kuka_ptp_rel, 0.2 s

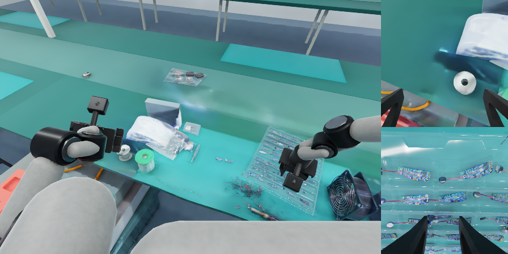R joints -67 52 -99 -82 -32 -21 -37, 399 -276 19, 0 0 -100, 54 84 -1, 35. L joints 26 46 32 -149 55 69 19, 454 330 166, 73 14 -66, -2 -97 -23, 89. Torso joints 627. Base. Camera 64 63 599, 70 0 -71, 0 -100 0

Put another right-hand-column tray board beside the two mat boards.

R: PTP_REL {A1 0.31, A2 0.02, A3 -0.02, A4 0.19, A5 -0.08, A6 0.05, A7 0.14}
R: GRIP(36.3)
